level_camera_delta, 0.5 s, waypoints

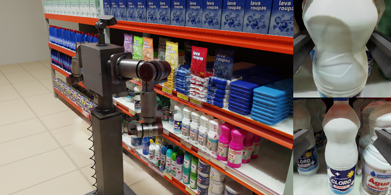R 177 690 1649, 78 9 63, 63 1 -78, 78. L -69 721 2110, 88 10 46, 46 -1 -89, 65. Camera 892, 0 34 94, 100 0 0

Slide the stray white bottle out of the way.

R500500500500500500501 L491499509501500500460
